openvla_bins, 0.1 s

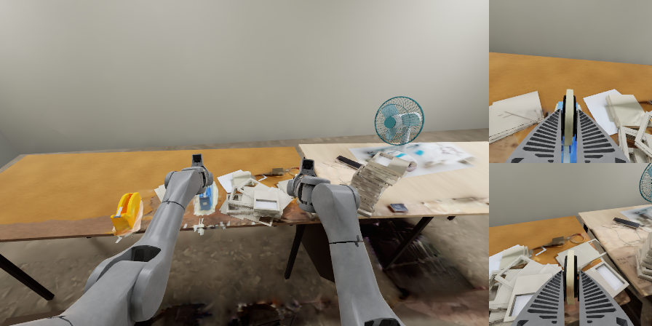R 218 90 822, 13 4 99, 98 12 -13, 25. L -197 67 951, -11 4 99, 99 -9 11, 25. Base. Camera 758, 1 -81 -59

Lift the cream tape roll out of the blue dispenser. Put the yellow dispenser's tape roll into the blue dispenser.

128 128 128 128 128 128 0 128 129 129 128 128 128 0 128 128 128
